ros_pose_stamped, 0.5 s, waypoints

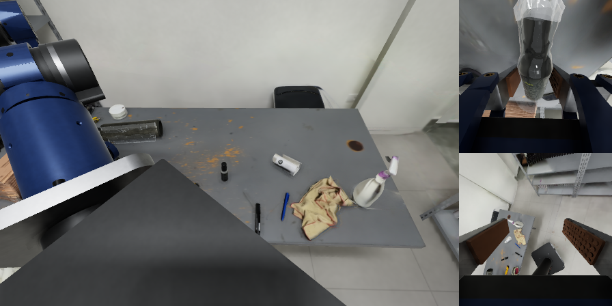R 254 -503 769, 59 2 -81, -51 -76 -39, 75. L -20 734 57, -32 38 -87, -77 -64 1, 39. Base. Head 40 52. Camera 6 39 871, 47 41 -78, 65 -76 -1
right_pose: {position: {x: 0.2537, y: -0.5029, z: 0.7687}, orientation: {x: -0.894, y: 0.324, z: -0.288, w: 0.113}}
right_gripper: {position: 0.0754}
left_pose: {position: {x: -0.0196, y: 0.7343, z: 0.0567}, orientation: {x: -0.875, y: 0.411, z: 0.233, w: 0.106}}
left_gripper: {position: 0.0385}
base: {forward: 0.0000, left: 0.0000, turn_left: 0.000}
head: {pan: 0.699, tilt: 0.899}

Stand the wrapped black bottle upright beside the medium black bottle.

right_pose: {position: {x: 0.2538, y: -0.5029, z: 0.7688}, orientation: {x: -0.894, y: 0.324, z: -0.287, w: 0.114}}
left_pose: {position: {x: 0.1165, y: 0.7028, z: 0.0548}, orientation: {x: -0.756, y: 0.641, z: 0.094, w: 0.090}}
left_gripper: {position: 0.0000}
head: {pan: 0.697, tilt: 0.900}
